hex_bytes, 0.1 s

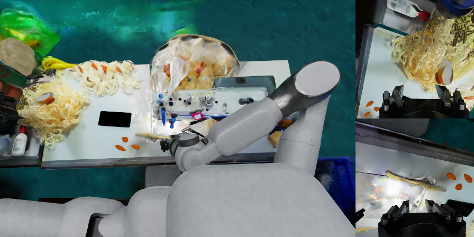R -46 820 161, -29 88 36, -93 -18 -32, 31. L -590 735 249, 32 94 13, -37 0 93, 64. Camera 945, 0 96 28, 100 0 0

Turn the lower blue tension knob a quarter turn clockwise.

7C77C17F082A7EE8A5A9E800800800800800800449
